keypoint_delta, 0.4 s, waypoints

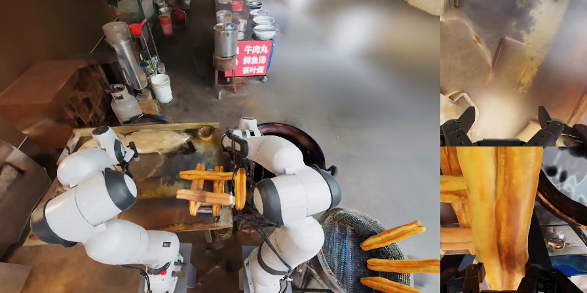R 118 927 515, -5 92 -38, 100 2 -7, 52. L -527 924 545, -2 100 0, 49 1 -87, 90. Camera 1156, 0 78 62, 100 0 0

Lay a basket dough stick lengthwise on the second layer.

R434513510500497488509493488 L502500502506499500505501499
